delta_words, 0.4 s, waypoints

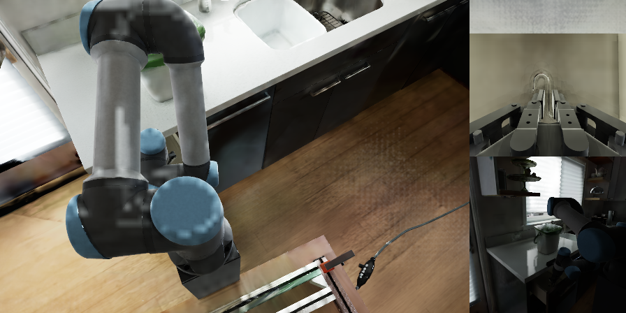R -280 970 529, -15 96 23, 85 0 53, 12. Camera 849, -1 86 51, 100 1 0

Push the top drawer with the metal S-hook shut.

R right 5 up 43 near 4 tipaway 0 close 1
